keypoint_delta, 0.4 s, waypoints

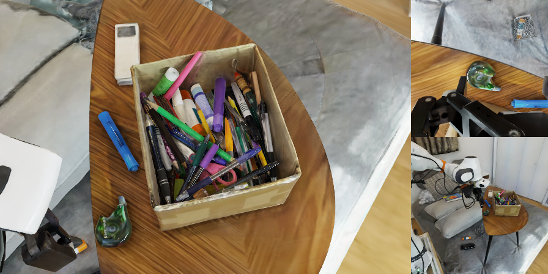R -179 460 128, 13 99 9, -55 -1 84, 84. Camera 557, 1 89 46, 100 -1 0

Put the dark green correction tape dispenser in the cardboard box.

R528512493506498503503499501
